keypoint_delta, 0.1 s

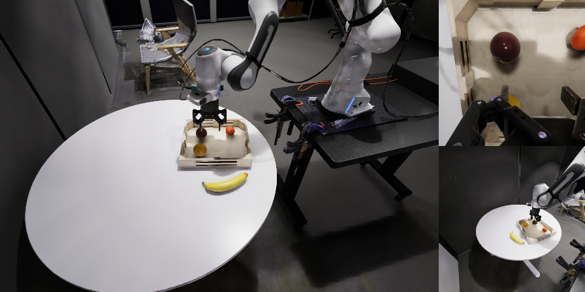R -41 607 758, 0 100 2, 100 0 1, 74. Camera 701, 0 68 73, 100 0 0

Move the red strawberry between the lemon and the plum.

R575491558497500493506498498
